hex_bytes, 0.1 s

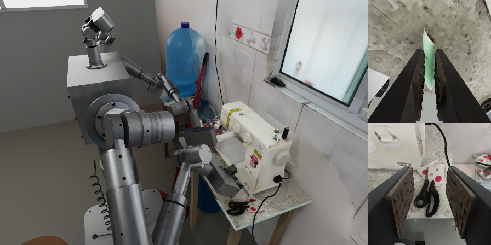R 192 644 547, 68 68 28, 38 0 -93, 28. L 111 776 820, 29 93 -21, 85 -35 -39, 8. Camera 821, 0 56 83, 100 0 0

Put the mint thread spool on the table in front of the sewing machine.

800800800800800800A6C8157FF824800800800F03
